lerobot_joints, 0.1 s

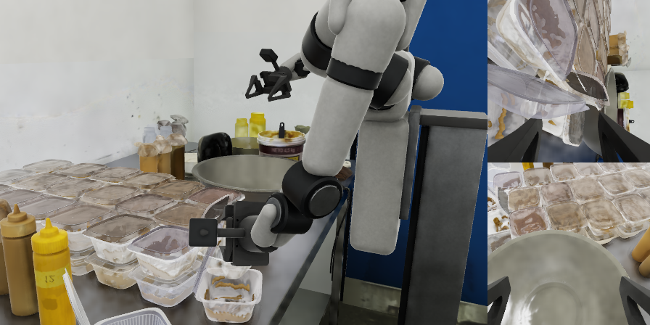R joints -17 131 -29 -123 85 -29 -64, 385 -288 342, 32 82 -48, 93 -36 0, 89. L joints -28 123 -89 -129 118 -3 -55, 211 302 165, 77 -53 -35, 16 -37 91, 45. Camera -99 957 486, 38 -89 -25, -92 -40 2
{"right_j1.pos": -16.9, "right_j2.pos": 131.2, "right_j3.pos": -28.8, "right_j4.pos": -123.0, "right_j5.pos": 84.6, "right_j6.pos": -28.5, "right_j7.pos": -63.6, "right_grip.pos": 99, "left_j1.pos": -27.8, "left_j2.pos": 123.0, "left_j3.pos": -88.8, "left_j4.pos": -128.6, "left_j5.pos": 117.9, "left_j6.pos": -3.3, "left_j7.pos": -55.3, "left_grip.pos": 50}

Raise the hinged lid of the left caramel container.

{"right_j1.pos": -16.9, "right_j2.pos": 131.2, "right_j3.pos": -28.8, "right_j4.pos": -123.0, "right_j5.pos": 84.6, "right_j6.pos": -28.5, "right_j7.pos": -63.6, "right_grip.pos": 100, "left_j1.pos": -27.8, "left_j2.pos": 123.0, "left_j3.pos": -88.8, "left_j4.pos": -128.7, "left_j5.pos": 117.9, "left_j6.pos": -3.3, "left_j7.pos": -55.1, "left_grip.pos": 49}
